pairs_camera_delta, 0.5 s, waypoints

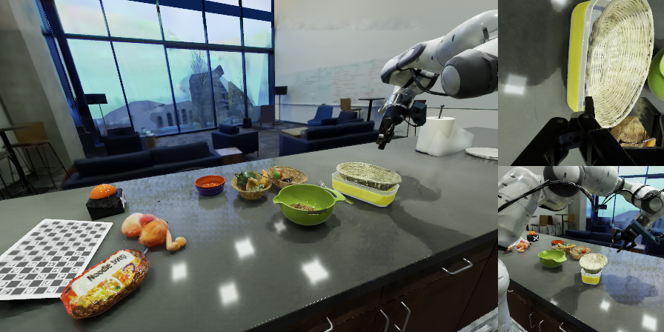R 559 -91 843, -44 89 -6, -63 -35 -69, 48. Camera 430, -6 -94 -34

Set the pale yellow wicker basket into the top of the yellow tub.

position x=+2 y=+7 z=+7 rotation rx=-1.3 ry=+0.5 rz=-1.5 grip=+1
